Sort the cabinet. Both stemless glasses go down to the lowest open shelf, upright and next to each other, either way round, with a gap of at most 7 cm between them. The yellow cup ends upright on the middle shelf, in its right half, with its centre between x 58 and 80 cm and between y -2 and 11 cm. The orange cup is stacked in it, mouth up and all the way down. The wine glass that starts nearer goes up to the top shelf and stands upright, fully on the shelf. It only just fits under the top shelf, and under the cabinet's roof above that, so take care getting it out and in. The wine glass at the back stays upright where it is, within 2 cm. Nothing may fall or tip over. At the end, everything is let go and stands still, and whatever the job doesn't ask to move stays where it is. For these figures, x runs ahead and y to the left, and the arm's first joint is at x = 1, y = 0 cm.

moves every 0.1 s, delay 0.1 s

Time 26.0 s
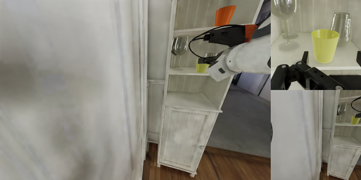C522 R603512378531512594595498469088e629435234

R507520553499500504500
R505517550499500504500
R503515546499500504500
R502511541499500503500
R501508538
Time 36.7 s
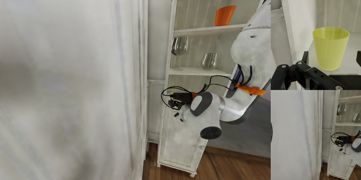C522 R575580395510513599599501490088e616463306

R511454465498504498500
R514439477499504498500
R516420482500505498500
R516406483500505497500
R517397481500505497500
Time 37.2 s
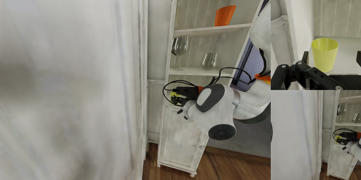C522 R575565386514513598599501485088e616452293

R517393480500505498500
R517395481499506498500
R516398483499506499500
R513410484499505500500
R511423485499504500500
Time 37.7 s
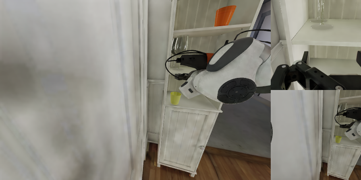C522 R577529385521511597598500479088e623437264

R510446486498503500500
R510464488498503500500
R508483491
R506495494499501501500
R505501495
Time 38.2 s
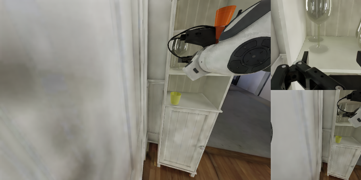C522 R578510382523509597597500477088e627434248

R504502496
R504500496
R503499496
R503499496
R503499496
R503499496
R502499496
R502499496
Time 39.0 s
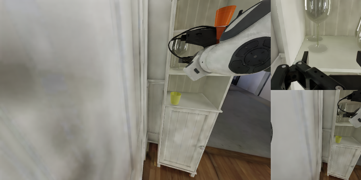C522 R578510382523509597597500477088e627434248

R501499496
R500500497
hold
hold
hold
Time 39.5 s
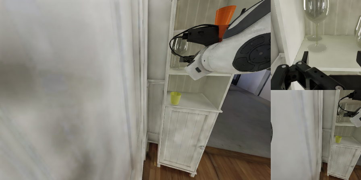C522 R579510381523510597597501477088e628434246

hold
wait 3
R497502512500499500460
R496504522501499500460
R496506540503497500460
R495508556505496499460
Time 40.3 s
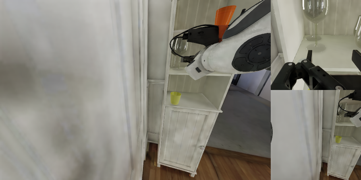C522 R579510382523510597597501476071e628434248

R497511569505495499470
R499513576506495500479
R498514579505495500488
R497515578505495501500
R496513575504495500500
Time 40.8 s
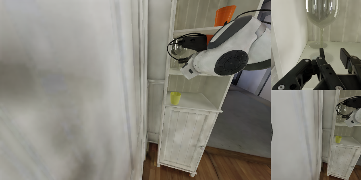C522 R582512402518505598598500482035e626436264

R496511571504495500500
R497509565503496499500
R498507559502497500500
R498505553
R498503548
